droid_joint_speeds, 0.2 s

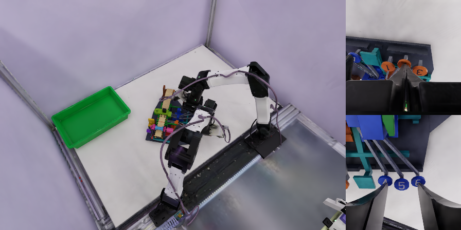R joints 34 111 85 -53 0 -9, 311 -98 69, 13 12 -98, 68 -74 0, 51. L joints -62 107 77 -49 -2 76, 213 -7 68, 12 -14 -98, -66 73 -18, 0. Camera -167 411 1055, 45 -33 -83, -60 -80 0

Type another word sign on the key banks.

[-0.06, 0.05, 0.00, 0.00, -0.10, -0.04, 0.41, 0.00, 0.01, -0.03, 0.01, 0.01, 0.02, 1.00]
